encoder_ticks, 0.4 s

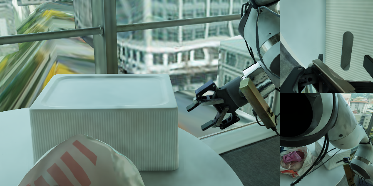R joints -27 49 -18 -98 83 115 -52, 602 -305 84, 60 53 -60, 42 43 80, 68. Camera 137 387 507, 65 -65 -39, -71 -71 0
1745,2602,1847,933,2987,3359,1461,68

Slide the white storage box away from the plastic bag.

1756,2616,1851,943,3001,3386,1461,68
